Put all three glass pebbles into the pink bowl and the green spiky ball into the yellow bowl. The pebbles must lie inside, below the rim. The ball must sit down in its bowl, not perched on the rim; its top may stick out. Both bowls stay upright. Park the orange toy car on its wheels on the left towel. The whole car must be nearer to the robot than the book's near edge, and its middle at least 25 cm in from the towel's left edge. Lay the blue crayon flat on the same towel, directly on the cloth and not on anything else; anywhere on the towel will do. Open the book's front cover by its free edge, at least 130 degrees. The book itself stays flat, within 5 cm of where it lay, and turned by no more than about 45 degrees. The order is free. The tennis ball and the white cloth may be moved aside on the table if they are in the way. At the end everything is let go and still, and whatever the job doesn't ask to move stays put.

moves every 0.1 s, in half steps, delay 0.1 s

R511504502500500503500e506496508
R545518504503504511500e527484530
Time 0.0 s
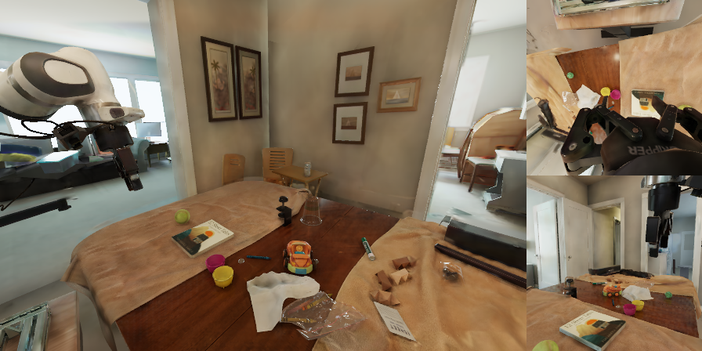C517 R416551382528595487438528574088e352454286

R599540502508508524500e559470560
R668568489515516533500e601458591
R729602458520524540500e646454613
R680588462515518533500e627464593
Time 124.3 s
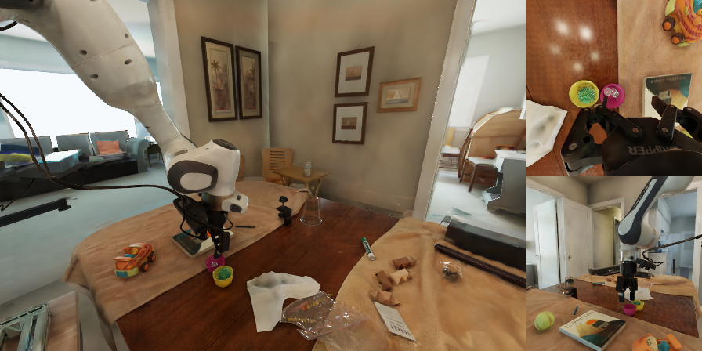C517 R454604396471594515438469572088e413459328

R473476600548498542500e551530509
R480466604551498536500e548530507
R488462601552500529500e545528504
R495460591548500522500e540524501
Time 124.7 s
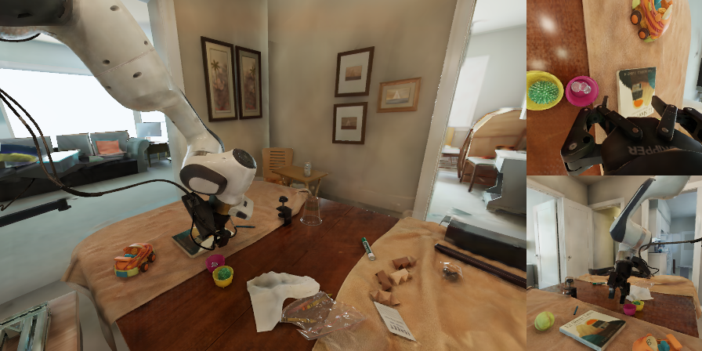C517 R451601408456582535446444563088e418462329

R499464575540500518500e531520502
R501472552529500513500e524516500
R500484530517498508500e516510501
R498492514507498504500
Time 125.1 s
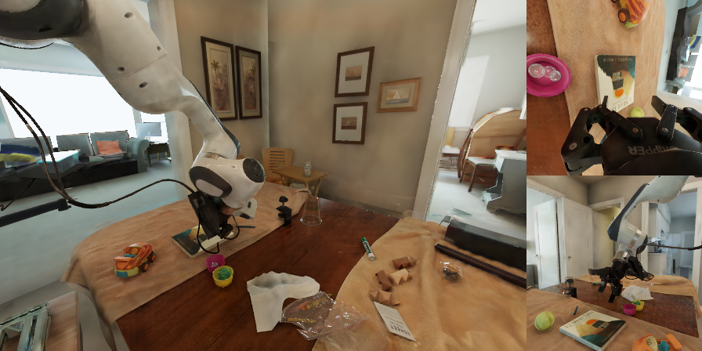C517 R451596419450570551451429551088e422464329

R497496506
R496498502
R496498502
hold
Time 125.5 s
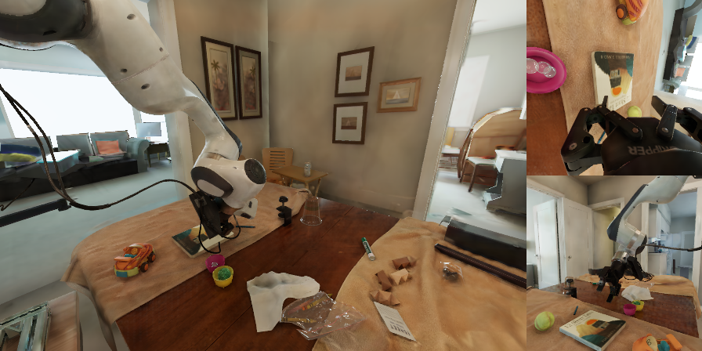C517 R451595420449569552452428549088e423465329

hold
hold
hold
hold
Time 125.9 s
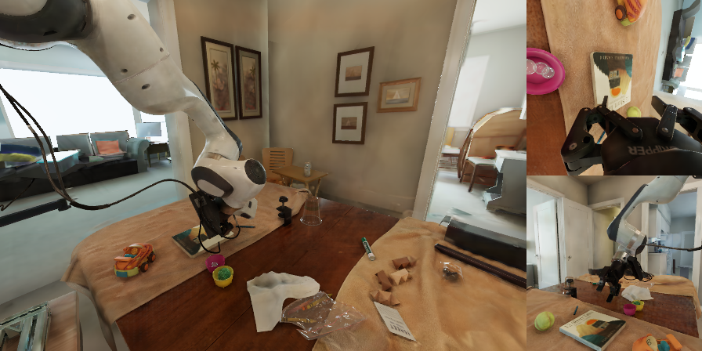C517 R450595420448568552452427549088e423465329

hold
R501516499
R501532499
R500550500
R501560501
R504562504
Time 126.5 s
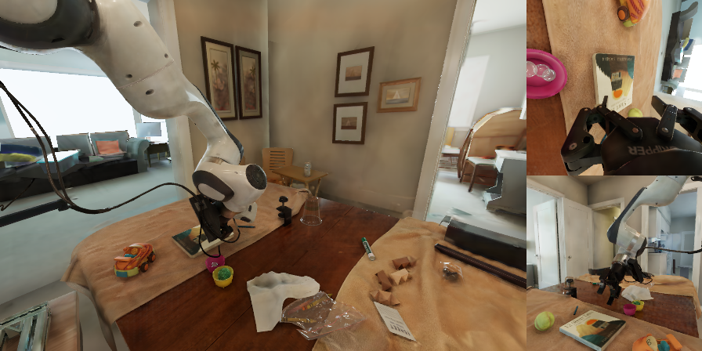C517 R449598420447567551452426548088e425467330

R505560507500500497500
R505554510
R506548511
R506536511497502494500
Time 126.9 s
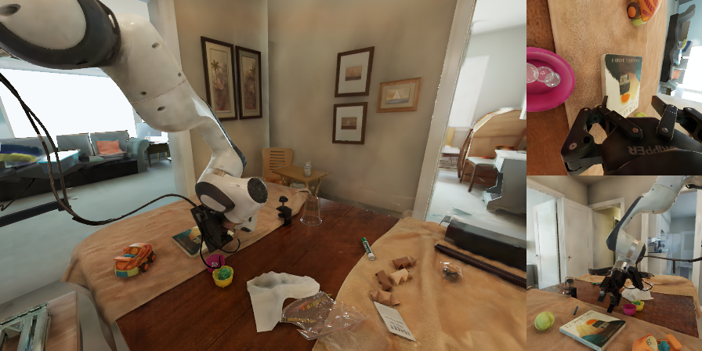C517 R449607420445566551453425547088e429472332

R506524508497502494500
R506514508498502493500
R506508505498502493500
R503506506498502493500
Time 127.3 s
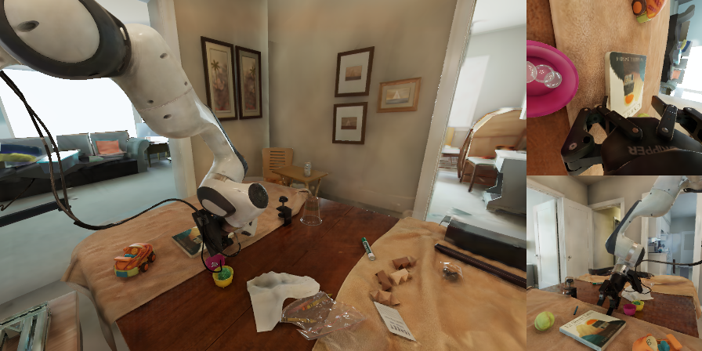C517 R449608421445566552453425546088e431474333

R502508507497502494500
R496506507497502494500
R493506507
R492506509
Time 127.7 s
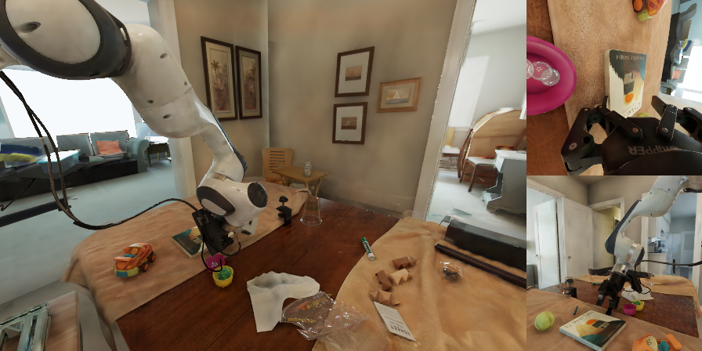C517 R449609422446567552453425547088e431474333

R490508507
R490502507
R488498508
R486492509
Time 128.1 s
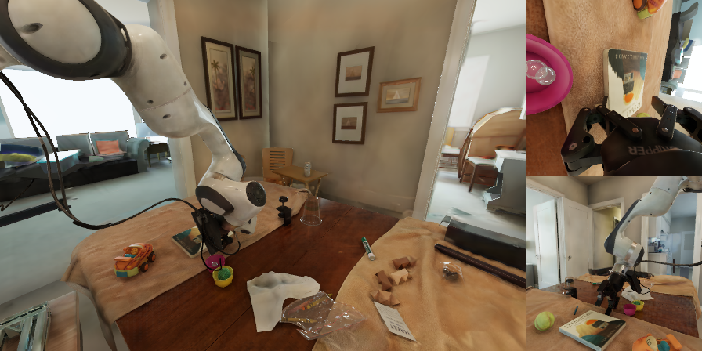C517 R449609423447567552452426547088e431474334

R486488509
R486484509
R486482509
R486478509
